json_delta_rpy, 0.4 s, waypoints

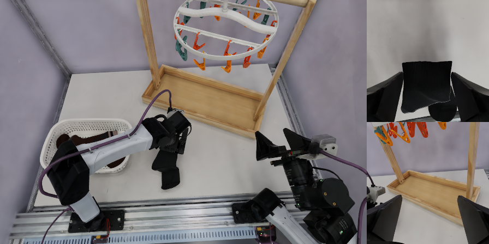R 152 -285 351, 98 13 18, 16 -97 -17, 86. L 251 21 96, 46 -10 -88, -28 -96 -4, 72. Camera -126 -29 888, 52 -1 -85, -5 -100 -2

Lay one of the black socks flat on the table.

{"right": {"position": {"x": 0.0, "y": 0.1, "z": 0.2}}, "left": {"position": {"x": 44.0, "y": -22.2, "z": -50.0}, "rotation": {"roll": 0.0, "pitch": 6.4, "yaw": -1.5}, "grip": 0.78}}
